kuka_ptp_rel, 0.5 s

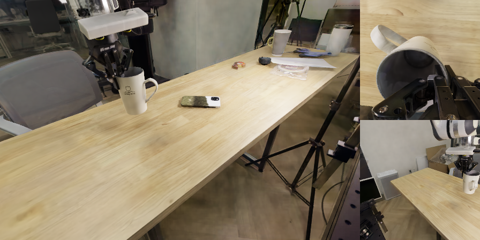R joints 1 42 2 -97 -8 140 10, 679 21 150, 1 -7 -100, 1 100 -7, 6. Camera 214 208 351, 61 -54 -58, -69 -72 -5

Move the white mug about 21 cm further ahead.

PTP_REL {A1 0.08, A2 6.71, A3 -0.01, A4 8.96, A5 0.13, A6 -2.22, A7 -0.41}
GRIP(0.0)
